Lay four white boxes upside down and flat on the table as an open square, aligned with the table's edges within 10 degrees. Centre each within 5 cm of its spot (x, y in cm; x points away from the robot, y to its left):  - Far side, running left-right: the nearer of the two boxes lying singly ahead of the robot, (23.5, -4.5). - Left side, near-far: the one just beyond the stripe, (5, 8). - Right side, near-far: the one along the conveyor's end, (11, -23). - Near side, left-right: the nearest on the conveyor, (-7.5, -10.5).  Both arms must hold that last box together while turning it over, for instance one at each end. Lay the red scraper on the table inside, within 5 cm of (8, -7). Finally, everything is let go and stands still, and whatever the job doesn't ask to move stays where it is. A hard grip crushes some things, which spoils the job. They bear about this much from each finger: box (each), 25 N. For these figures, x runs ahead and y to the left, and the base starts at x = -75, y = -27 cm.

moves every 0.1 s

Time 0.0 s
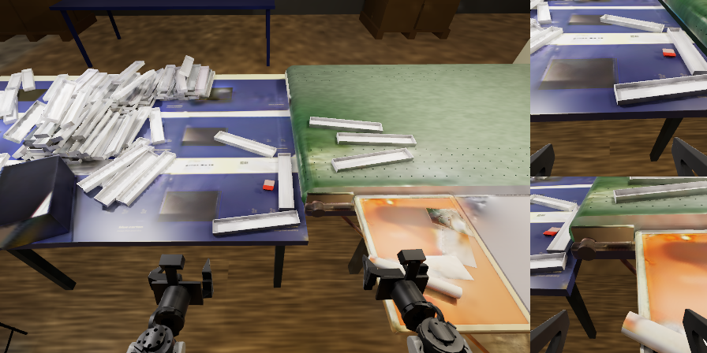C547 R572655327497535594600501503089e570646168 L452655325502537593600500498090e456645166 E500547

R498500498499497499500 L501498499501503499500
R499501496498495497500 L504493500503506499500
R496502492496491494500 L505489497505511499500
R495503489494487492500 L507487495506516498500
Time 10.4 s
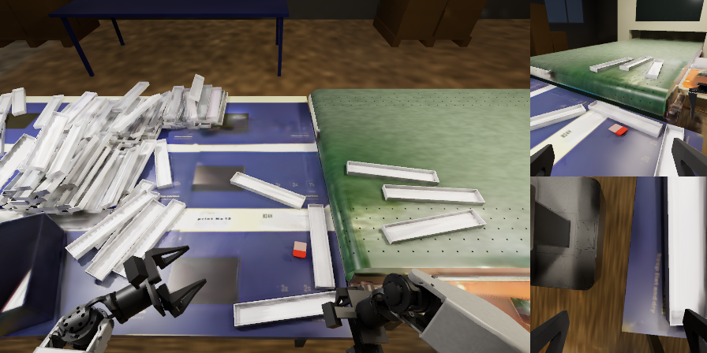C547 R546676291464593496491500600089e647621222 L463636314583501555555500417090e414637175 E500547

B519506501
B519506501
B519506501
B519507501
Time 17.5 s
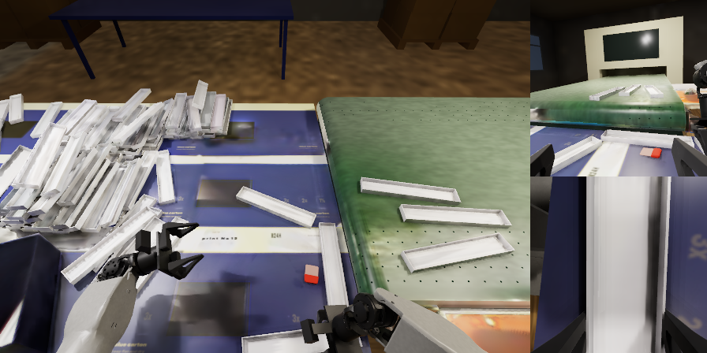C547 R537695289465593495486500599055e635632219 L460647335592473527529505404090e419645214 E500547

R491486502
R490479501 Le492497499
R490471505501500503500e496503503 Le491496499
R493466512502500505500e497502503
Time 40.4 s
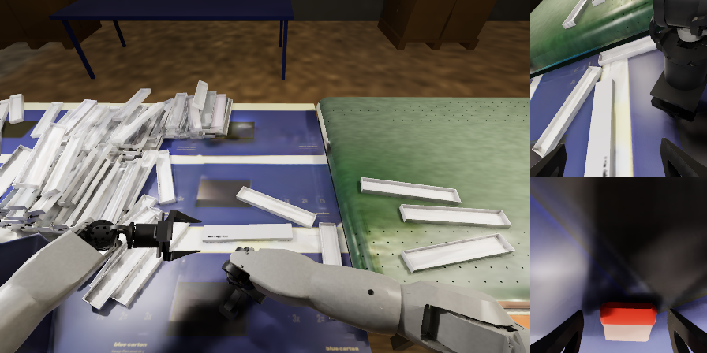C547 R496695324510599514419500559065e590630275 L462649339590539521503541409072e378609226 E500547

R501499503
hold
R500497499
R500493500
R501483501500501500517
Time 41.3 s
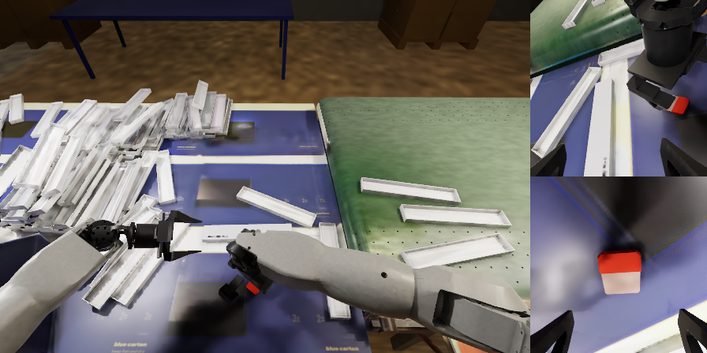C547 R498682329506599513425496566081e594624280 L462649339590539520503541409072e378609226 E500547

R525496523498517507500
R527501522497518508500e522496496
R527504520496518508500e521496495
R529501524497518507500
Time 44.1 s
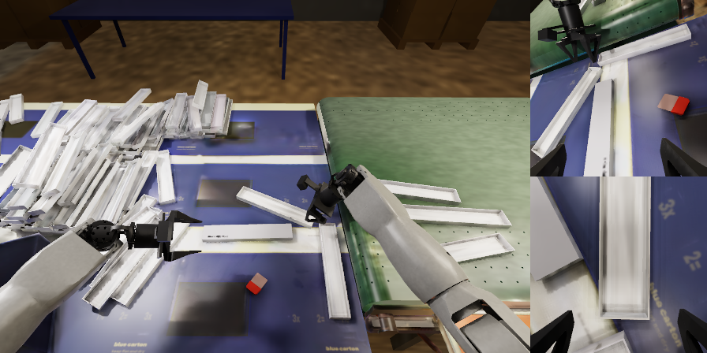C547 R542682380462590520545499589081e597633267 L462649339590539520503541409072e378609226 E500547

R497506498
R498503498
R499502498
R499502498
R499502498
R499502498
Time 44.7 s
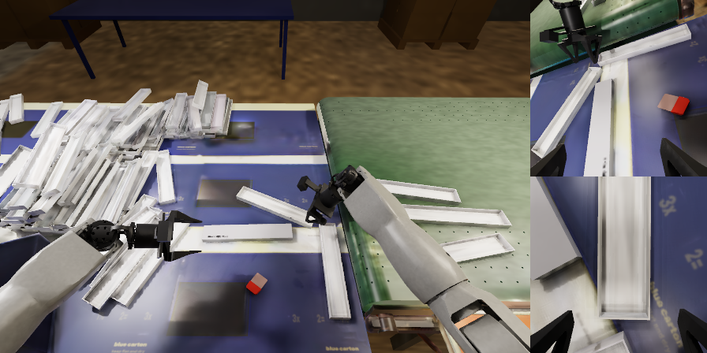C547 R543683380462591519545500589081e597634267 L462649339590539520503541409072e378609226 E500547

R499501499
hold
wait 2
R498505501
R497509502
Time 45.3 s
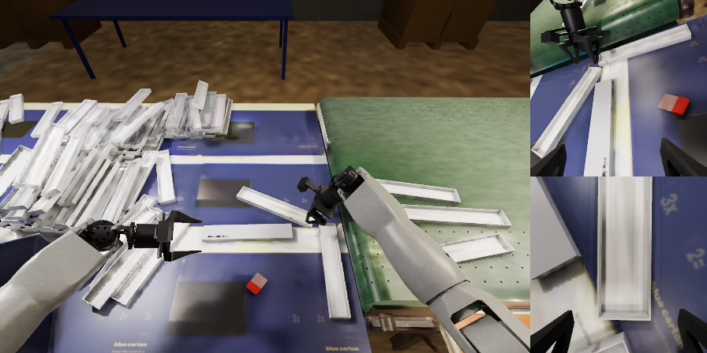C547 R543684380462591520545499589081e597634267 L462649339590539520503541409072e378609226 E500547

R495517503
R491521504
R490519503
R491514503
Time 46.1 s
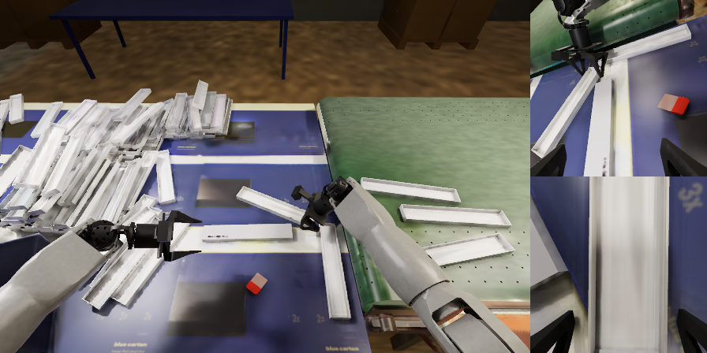C547 R539694382463591520545499589078e590635268 L462649339590539520503541409072e378609226 E500547

R497499501500500500492
R498500499500500500492
R500500500500500500492
R500500499499500500492
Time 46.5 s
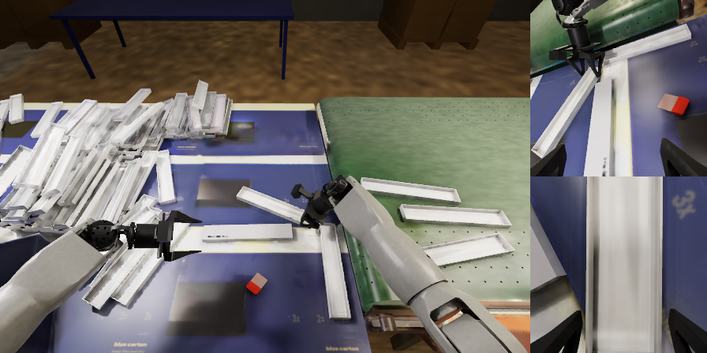C547 R539694382462590520545499589066e589635268 L462649339590539520503541409072e378609226 E500547

R500500500500500500492
R500499501500500500492
R500500500500500500492
R500500500500500500492
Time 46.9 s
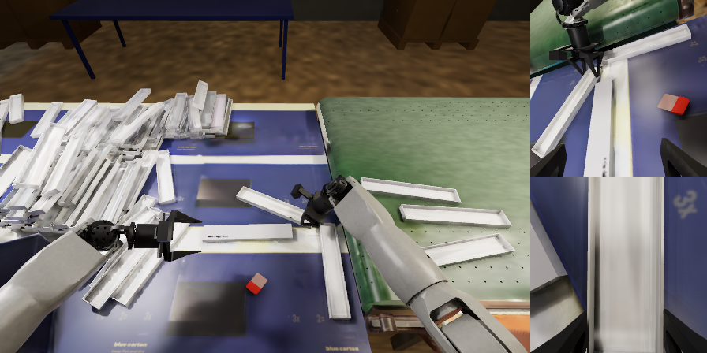C547 R539694382462590520545499589055e589635268 L462649339590539520503541409072e378609226 E500547

R500500500500500500492
R500500500500500500495
R500499500500500500495
R500494500500500500506
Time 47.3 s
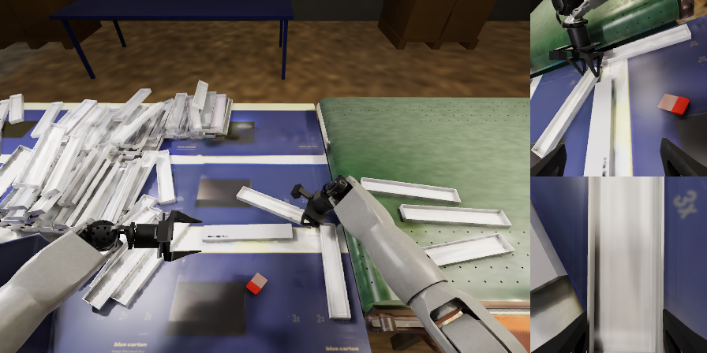C547 R539694382462590520545499589054e589635268 L462649339590539520503541409072e378609226 E500547

R500489501
R499479499501499501500
R497471498502497503500
R495469495505494507500
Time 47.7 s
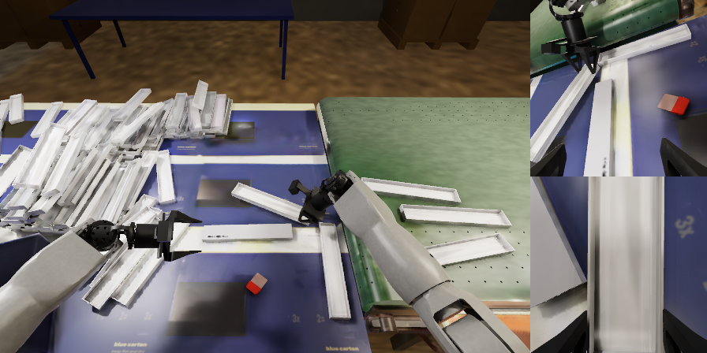C547 R536685381458589520542499591054e591635267 L462649339590539520503541409072e378609226 E500547

R494473493507492510500
R491477487507490513500
R488481483507489514500
R487480484508488514500
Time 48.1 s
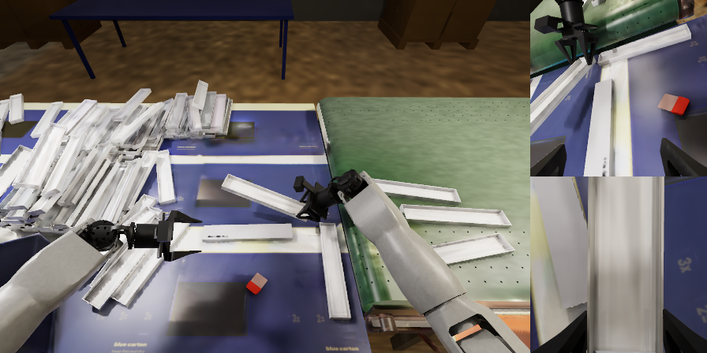C547 R531675377440577522528495596055e594637262 L462649339590539520503541409072e378609226 E500547

R488478485508488514500
R488477486508489514500
R488476487508489514500
R487477485508488514500 L500499500500501500510
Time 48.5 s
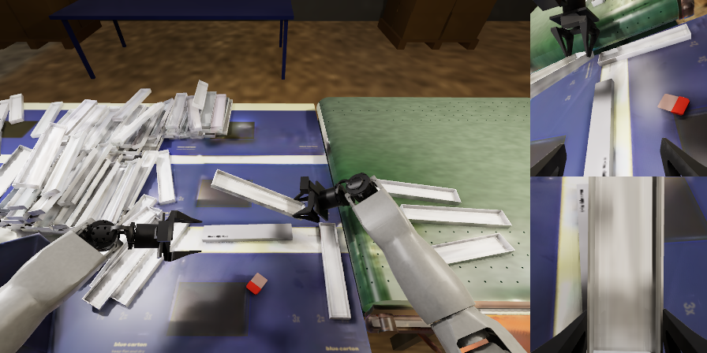C547 R526666372422560518514487598055e596640258 L462649339590539520503541409074e378609226 E500547

R487477485508488514500 L501498500500501500510
R487477486508489514500 L505490499502501497506
R487477487508489514500 L508483498503501494500
R486476486508489515500 L512473496504502491500
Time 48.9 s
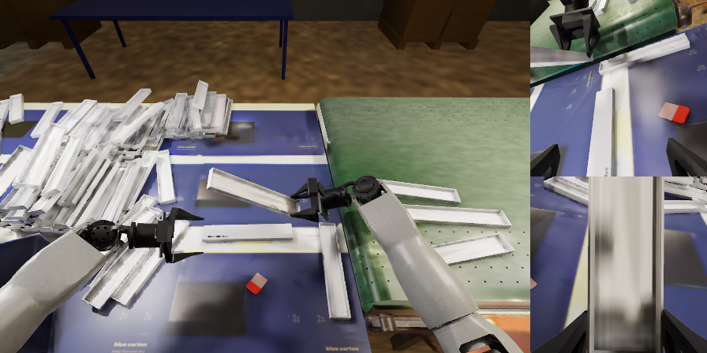C547 R521656367410542511501477597055e595641256 L464645338592534519503543410081e378610226 E500547

R485475486508489515500 L513468496504502490500
R486476486508489515500 L515466495504502490500
R486477487509488514500 L515466495505502490500
R486477488508489514500 L515466494505502489500
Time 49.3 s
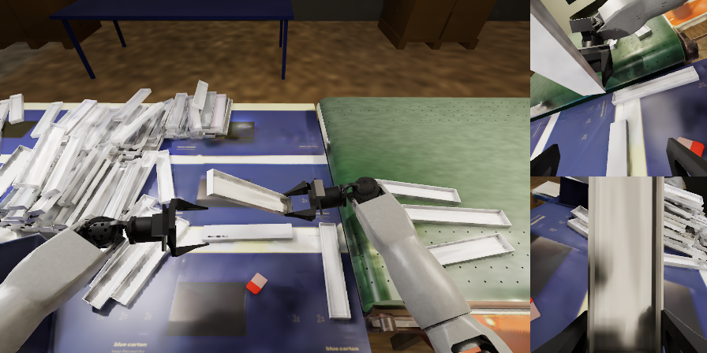C547 R515647361402522498490464593055e591641256 L470631336596519518507548413081e378610225 E500547

R486476488508489514500 L515467495505502489500
R487474488508489515500 L516467495505502489500
R487474489509489515500 L516466495505502489500
R489477493508491513500e500494512 L515467495504502490500
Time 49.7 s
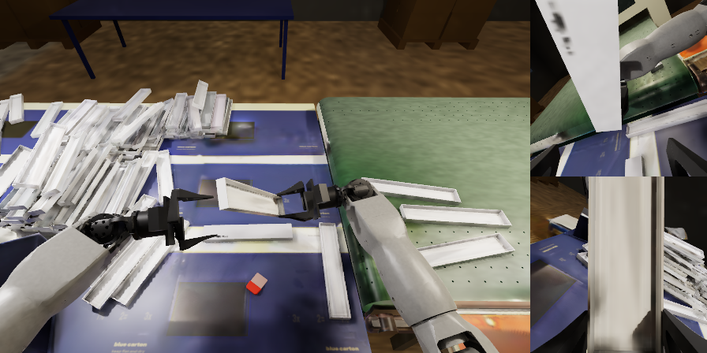C547 R511639355401504485484453587055e586642257 L476619334598505517512552415081e379612225 E500547

R491481495506493509500e508492512 L513472496504502491500e510512500
R496487498504495504500 L509479497503501494500e509511500
R504492502502499503500 L511485499502501495500
R503495502 L513490498501501496500
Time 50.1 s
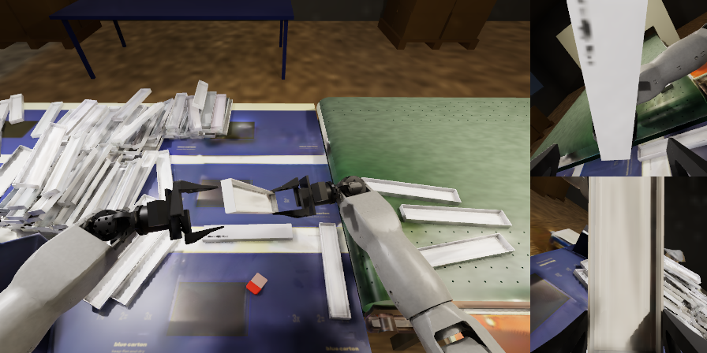C547 R507633353403495478484446583055e587640260 L480610333599494515516554418081e383616226 E500547

R500498500501499501500e517493506 L512491500501501497500
R500498500e520492507 L509492501
R506499502 L507493502
R508495506 L506495502
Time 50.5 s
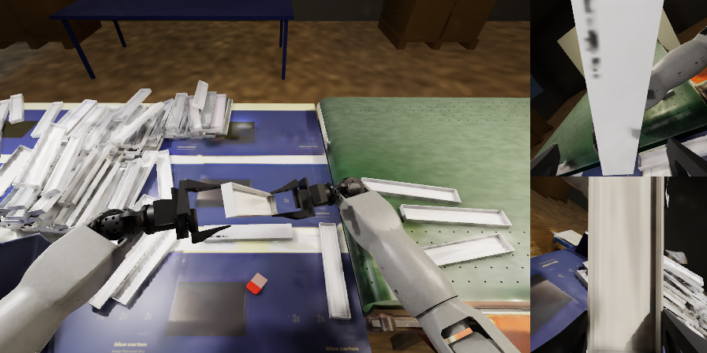C547 R507634352403496476482446582054e591638262 L484608333599492514516554417081e385618227 E500547

R502495503 L507497502
R500497501e511495504 L508498501
R501497501e513494505 L506498501
R503499501 L504497502
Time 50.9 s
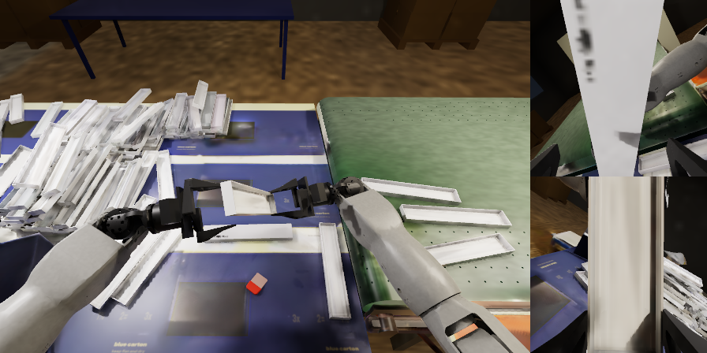C547 R506633352403495476483446582054e594637262 L486608333599492514516554417081e386619227 E500547

R504499502 L503498502
L502498501
R498501498
hold
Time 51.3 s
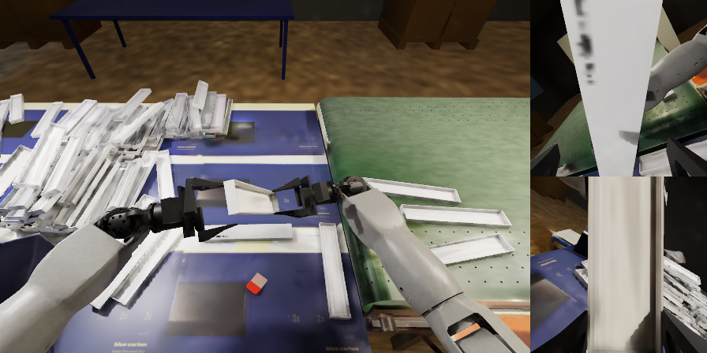C547 R507633353403495477483446582054e595637263 L487607333599491514516554418081e386619228 E500547

hold
hold
hold
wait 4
L505500501501500499500
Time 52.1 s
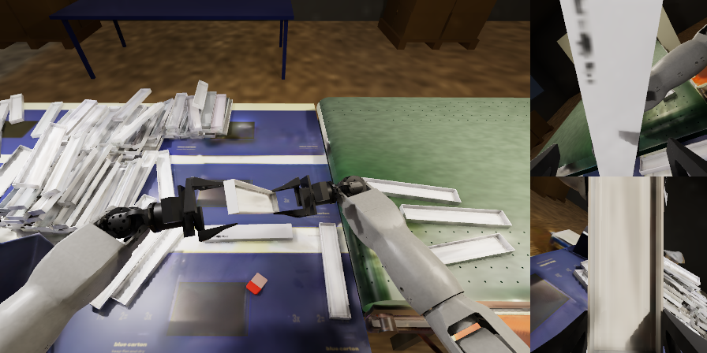C547 R507633353403495477483446582055e595637263 L487607333599492514516554418081e386619228 E500547

L510500502
L519498503
L525498503
Re507496503 L523496503
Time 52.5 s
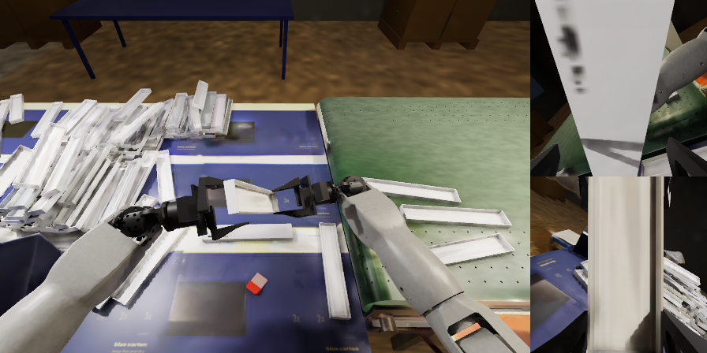C547 R507633353403495477484446582055e595637263 L495608334599491514517555418081e390623231 E500547

Re508496503 L519495502
R502500501 L511497502501500499495
R501498502 L506498502501500499495
L503499501500500499492
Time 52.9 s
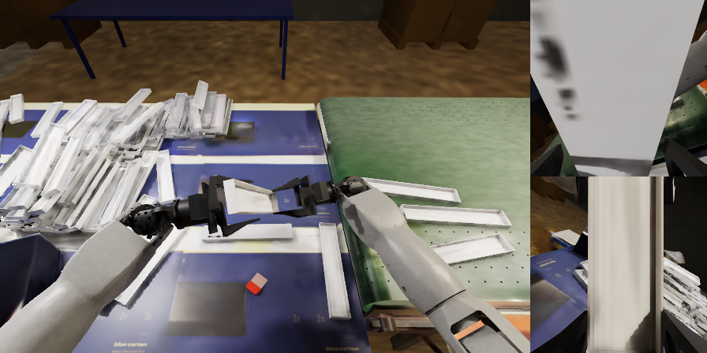C547 R507633353403495477483446582054e596636263 L499607335599490514517555418077e393625233 E500547

L501499500500500500492
L500500500500500500492
L499500500500500500492
L499500500500500500492
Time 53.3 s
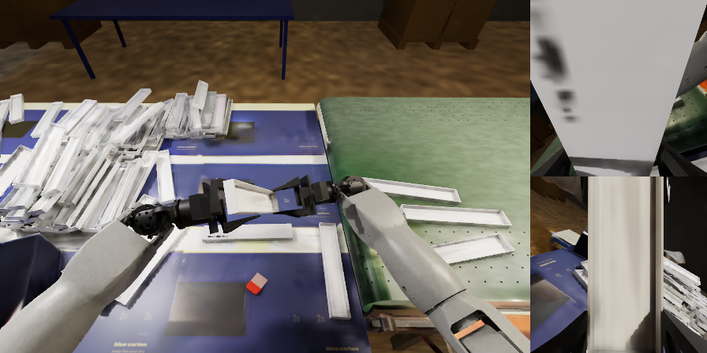C547 R507633353403495477483446582054e597636263 L499606335599490514517555418062e394625233 E500547

L499500500500500500492
L500500500500500500492
L500500500500500500492
L500500500500500500492
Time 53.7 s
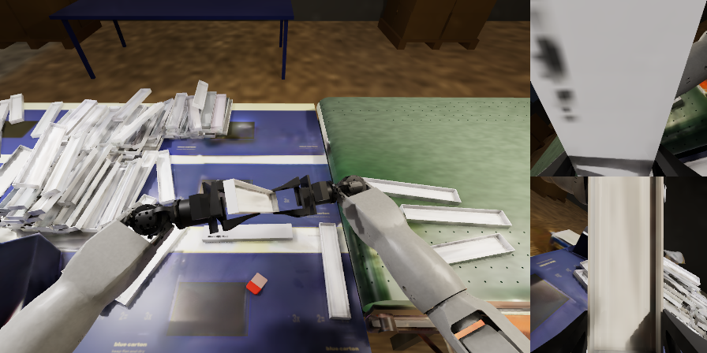C547 R507633353403495477483446582054e597636263 L499606335599490514517555418055e394625233 E500547

L500500500500500500495
L500500500500500500495
R500500500500500500528 L500500500500500500506
R500500500500500500528
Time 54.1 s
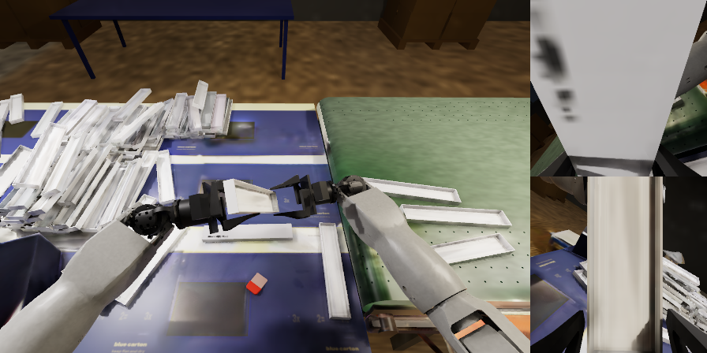C547 R507633353403495477484446582071e597636263 L499606335599490514517555418055e394625233 E500547

R500500500500500500518
hold
hold
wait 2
R505501501 L497500500
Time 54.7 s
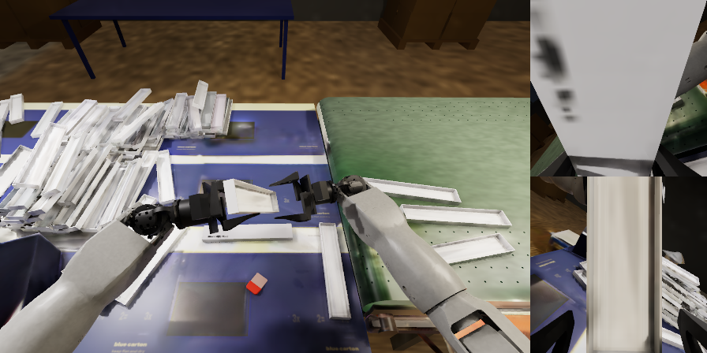C547 R507633353403495477484446582081e597636264 L499606335599490514517555418055e393625233 E500547

R510501502 L495500499
R518503501502499498495 L491505497501501502500
R524508500503499495495e521491502 L486509496503502505500
R523511495506498490493e528489501 L484517494505504510500
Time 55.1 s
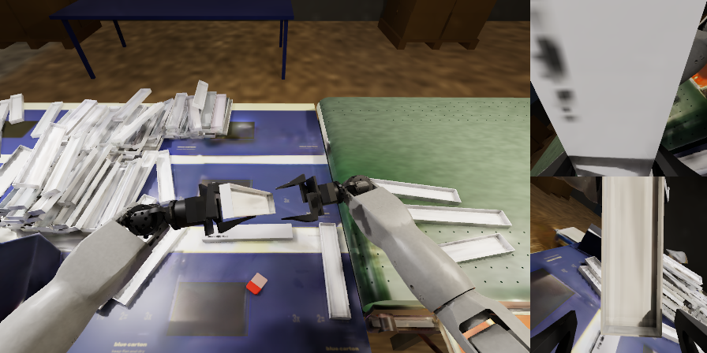C547 R513635353403499475480444580075e601634263 L496608334599494511513558420055e391623232 E500547

R521513490510497486500 L484524494507505514500
R515513486512495485500 L485526493508505516500
R511514483512495485500 L485525493509506517500
R509515482512495485500 L485525493509507517500
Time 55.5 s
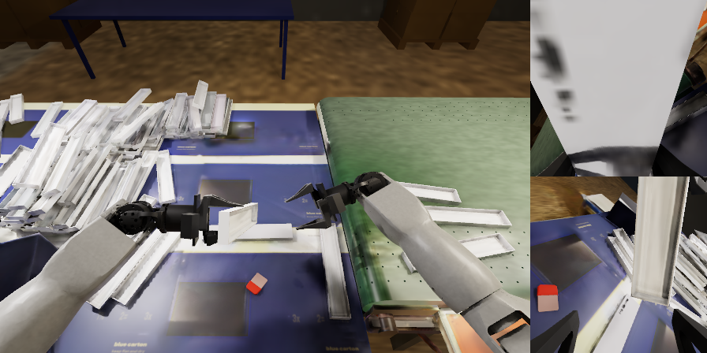C547 R520641348407525472462438569073e612631262 L491620330599516504492568427055e386618232 E500547

R511515481512495485500 L486524494509506517500
R512516482512495484500e525490494 L486524494509506517500
R513517482512496484500e526489494 L486525493509506517500e495494499
R515518483512496484500 L486525493509506517500e496496499
